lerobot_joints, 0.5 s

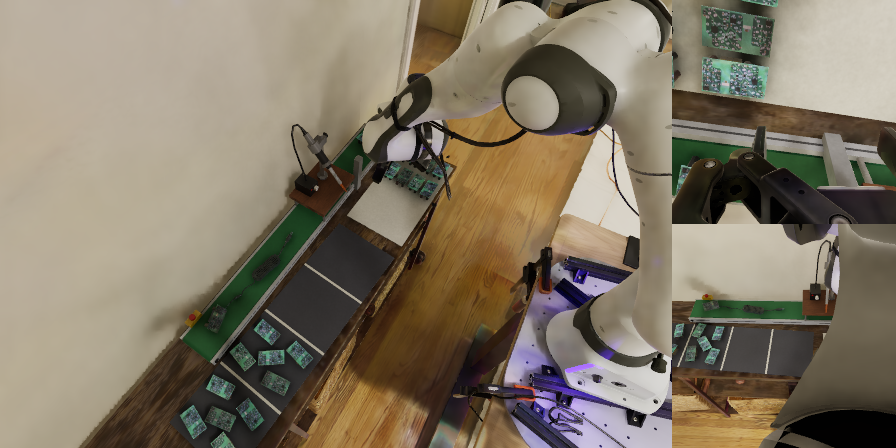R joints -16 44 -5 -113 32 166 -56, 575 -242 100, 18 0 -98, -12 99 -2, 82. Camera 311 430 993, 27 -43 -86, -85 -53 0
{"j1.pos": -15.9, "j2.pos": 44.2, "j3.pos": -4.6, "j4.pos": -112.7, "j5.pos": 31.7, "j6.pos": 166.1, "j7.pos": -55.9, "grip.pos": 93}

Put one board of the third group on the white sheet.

{"j1.pos": -12.9, "j2.pos": 38.9, "j3.pos": -0.6, "j4.pos": -123.0, "j5.pos": 31.5, "j6.pos": 171.1, "j7.pos": -61.4, "grip.pos": 93}
